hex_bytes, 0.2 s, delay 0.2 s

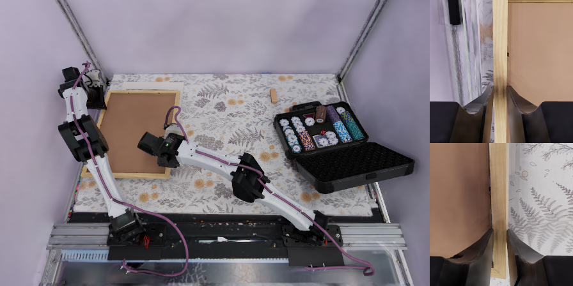R -199 901 445, -14 85 50, 98 19 -4, 17. L -518 897 719, 4 83 56, 100 -3 -3, 15. Camera 954, -2 86 50, 100 2 0

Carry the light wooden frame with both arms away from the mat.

7FB8008077F480B7F6FFF804800804800800800FFF
